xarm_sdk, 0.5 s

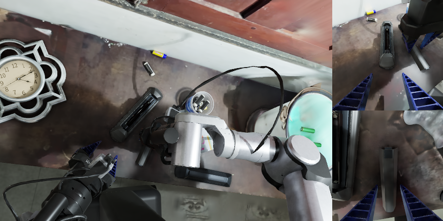R 262 -45 19, 0 0 -100, -45 -89 0, 47. L 251 101 77, 59 -58 -57, -70 -72 1, 62. Camera 297 200 866, 8 -34 -94, -3 -94 33
right.set_servo_cartesian([262.4, -44.6, 18.6, -179.9, -0.1, -26.8])
right.set_gripper_position(390)
left.set_servo_cartesian([251.2, 101.5, 77.5, 179.3, -55.2, -43.7])
left.set_gripper_position(507)

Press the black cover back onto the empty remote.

right.set_servo_cartesian([262.0, -44.4, 12.7, -179.9, -0.1, -26.8])
right.set_gripper_position(396)
left.set_servo_cartesian([251.2, 101.4, 77.6, 179.3, -55.2, -43.7])
left.set_gripper_position(511)
